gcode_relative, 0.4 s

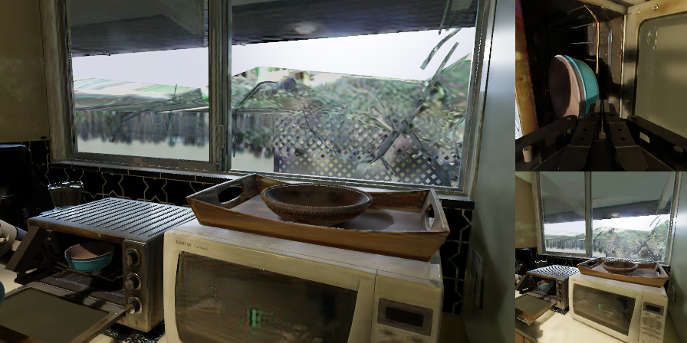R 460 189 187, 75 10 -65, -64 -8 -76, 2. Camera 25 -595 546, 86 48 -16, 49 -87 1

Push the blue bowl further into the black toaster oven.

G91 G1 X18.3 Y1.8 Z-3.1 A-0.2 B-1.1 C0.1 S0.2
